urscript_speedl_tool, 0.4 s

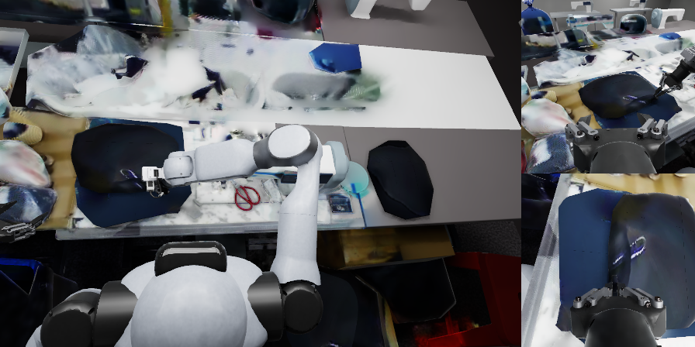R -199 1081 418, -39 90 17, -18 -26 95, 8. L -473 889 257, 27 58 77, 95 -4 -31, 90. Camera 1137, 16 90 41, 98 -18 0

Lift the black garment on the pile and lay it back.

speedl(in_tool([-0.012, -0.017, 0.031, 0.00, 0.00, 0.00]), a=5) # right
rq_move(255) # right
speedl(in_tool([0.000, 0.000, 0.000, 0.00, 0.00, 0.00]), a=5) # left
rq_move(0) # left
